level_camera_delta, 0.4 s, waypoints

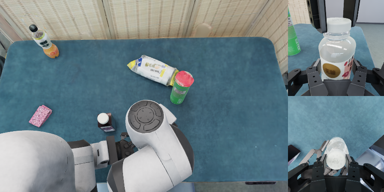R -1 686 112, 1 100 1, 70 0 -72, 37. L -5 774 111, 93 31 20, 21 0 -98, 58. Camera 875, -2 92 39, 100 2 0

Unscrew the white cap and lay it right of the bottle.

R499499499499390500463 L499503500500500500491
